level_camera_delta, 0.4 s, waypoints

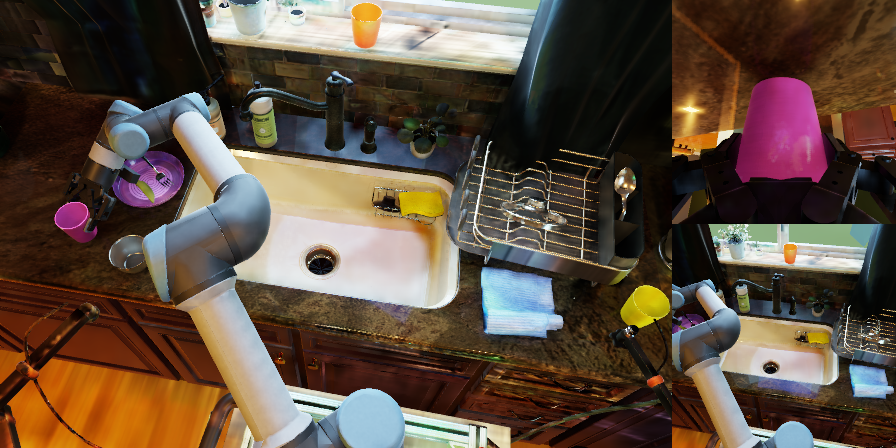R -620 1045 689, -47 59 -66, 81 0 -58, 69. Camera 1118, 0 84 54, 100 0 0

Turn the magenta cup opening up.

R499514500498500501460
